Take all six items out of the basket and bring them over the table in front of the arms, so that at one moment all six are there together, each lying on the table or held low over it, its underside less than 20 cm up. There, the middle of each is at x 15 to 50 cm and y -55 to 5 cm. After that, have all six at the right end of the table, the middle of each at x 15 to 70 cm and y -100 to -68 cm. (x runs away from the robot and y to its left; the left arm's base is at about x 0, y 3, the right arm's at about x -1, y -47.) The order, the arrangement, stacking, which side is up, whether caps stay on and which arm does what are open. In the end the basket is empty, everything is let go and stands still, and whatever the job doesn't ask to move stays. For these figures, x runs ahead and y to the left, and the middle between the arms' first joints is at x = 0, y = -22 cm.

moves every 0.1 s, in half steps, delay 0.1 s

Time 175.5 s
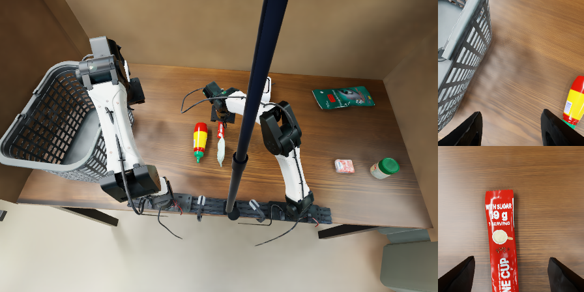C562 R512709396504593538600499491062 L434641363485589543594499534046

R481490508504494500500
R481490508504494500500
R481490508504494500500
R486492503504494500500
R492496501
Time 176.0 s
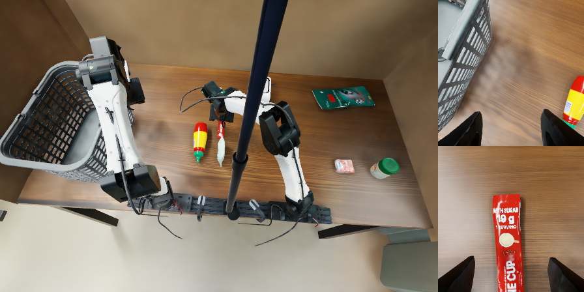C562 R510708397503592539600500493062 L434641363485589543594499534046

hold
hold
hold
R505522490500498500500
R508540479500494500500
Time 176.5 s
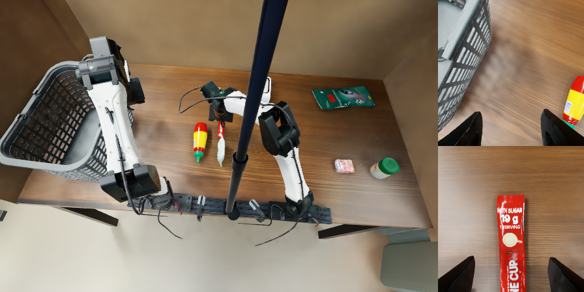C562 R509708398502591541600500494062 L434641363485589543594499534046

R517550466496494496500
R517544466494496496500
R510528479
R507526483
R509526481
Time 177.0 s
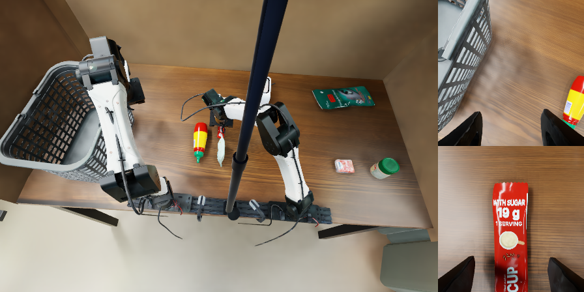C562 R510717396501591542600500496062 L434641363485589543594499534046

R509520483
R511524481494498498500
R509526483494498498500
R511530481494498496500
R511530481494498496500
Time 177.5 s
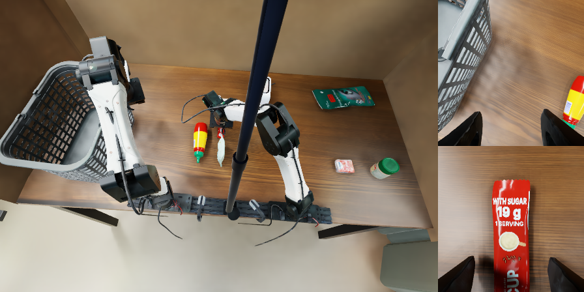C562 R509718396501590543600501497062 L434641363485589543594499534046

R512534481494500496500
R511530481492500497500
R512526481492500497500
R511522481494500496500
R511522481494500496500
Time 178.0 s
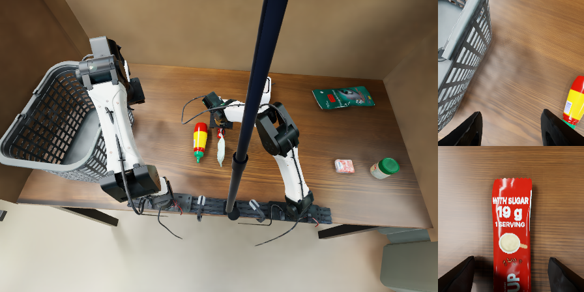C562 R509719396501590543600501497062 L434641363485589543594499534046

R511520481494500496500
R511520481492500497500
R511518481492500497460
R511518481492500497460
R513518483492500497460
R515518485492500497474
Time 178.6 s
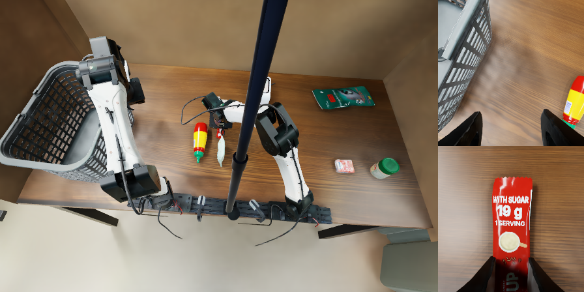C562 R509719396500590543600501498027 L434641363485589543594499534046

R515518485492500497475
R515518485492500497475
R513516485494500496490
R511516485494500498490
R511516485494500498490
R511516483494500496490
R505482494492500497490
R500444506494502498490
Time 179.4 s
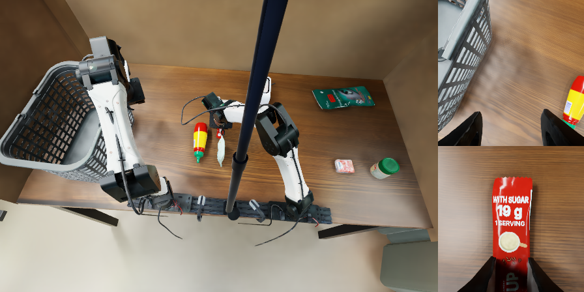C562 R509719395501590543600500498026 L434641363485589543594499534046

R523446514494510498490
R540450529502520506490
R555458534505526508490
R569462531507532507490
R576464522508532505490
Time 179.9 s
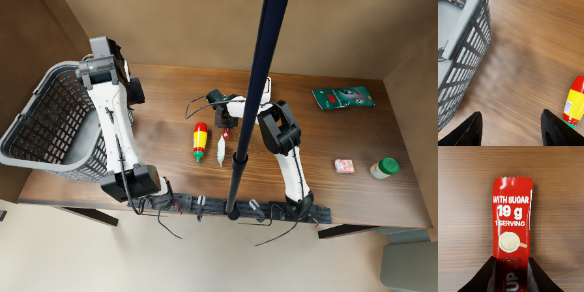C562 R518718394509594534599493491026 L434641363485589543594499534046

R582464517510532505490
R564464519510526505490
R568464521512528505490
R574464520512528503490
R588466519512532503490
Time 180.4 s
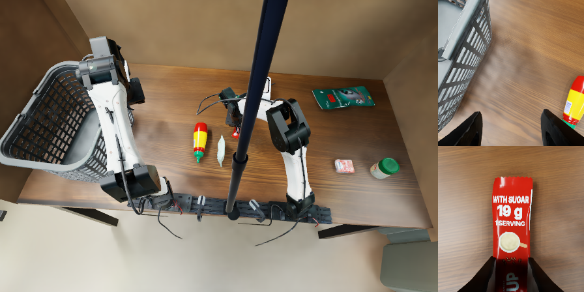C562 R532718394515594531597493476026 L434641363485589543594499534046

R570466520512528503490
R570466520512528503490
R574466520512530501490
R590466521512534501490
R574464520514528501490
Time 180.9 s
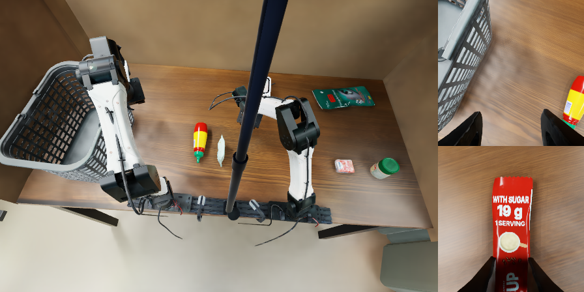C562 R548718395521594528591491459026 L434641363485589543594499534046

R574464518514528501490
R574464520514528501490
R588464521514534499490
R572464520514528499490
R574462518514528499490
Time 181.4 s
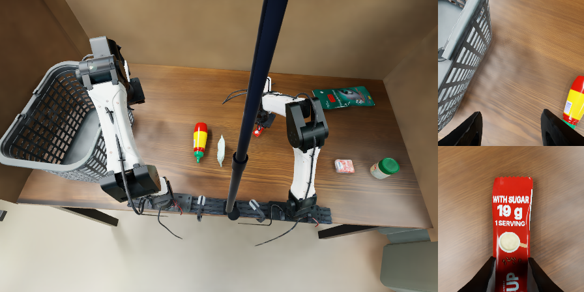C562 R562718396527593525584490446026 L434641363485589543594499534046

R578462518514530499490
R592460519514534499490
R574460518514528499490
R572458518514528497490
R576458520514528497490
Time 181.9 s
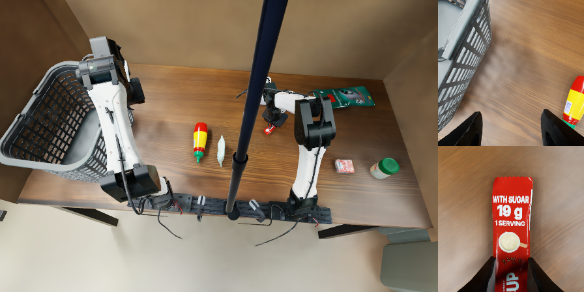C562 R576718397531593521574490433026 L434641363485589543594499534046

R588456523516532497490
R574456526516528495490
R575456528518528495490
R577454534518530495490
R589454537518534495490
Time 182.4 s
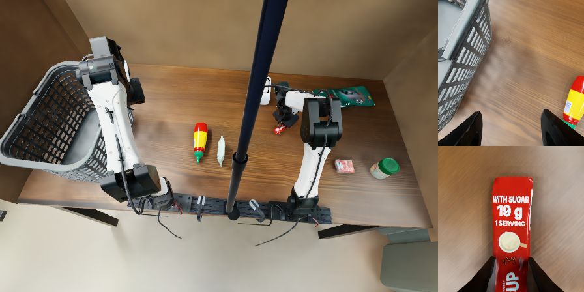C562 R590718396535592515562489422026 L434641363485589543594499534046

R575460534516528495490
R577468530514528495490
R580472526512528495490
R595468530513534493490
R577468528513528493490
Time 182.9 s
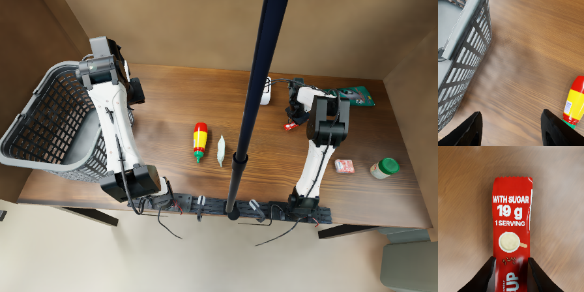C562 R604715398538592511548490413026 L434641363485589543594499534046

R577468528513528493490
R582466527514530495490
R597464528513534493490
R580466524513528493490
R578466524515528493490
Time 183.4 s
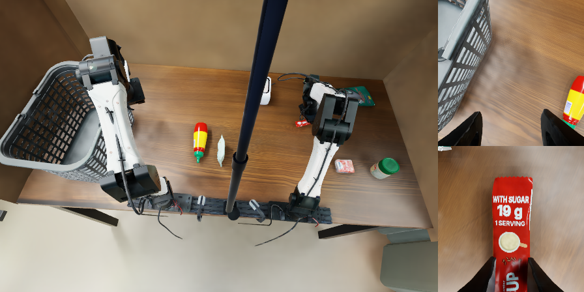C562 R619714399541591505532491406026 L434641363485589543594499534046

R582464523514530495490
R596462526516536495490
R578464522515530493490
R578468522515530493490
R580468522513530493490
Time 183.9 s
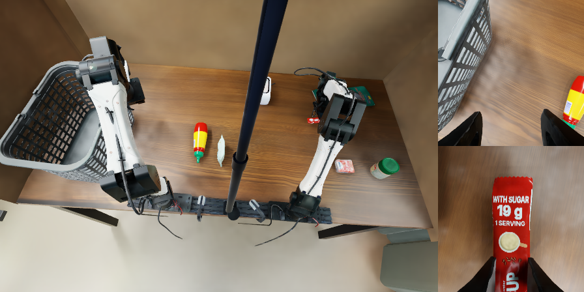C562 R633712400541591500515493401026 L434641363485589543594499534046

R584468525515532493490
R578470516515528493490
R557486515515522493490
R537500515511514493490
R527508516509512493490
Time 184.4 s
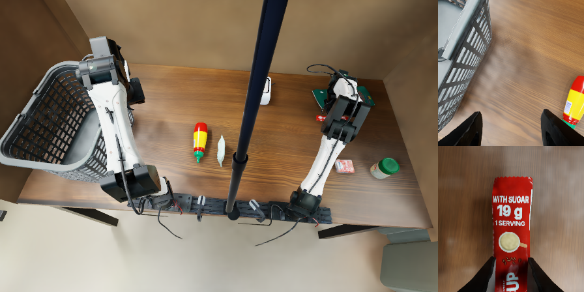C562 R644713401541591496501495400026 L434641363485589543594499534046

R528506518509510493490
R530500518511510493490
R530492518513510491490
R530490518513510491490
R527494512509508493490
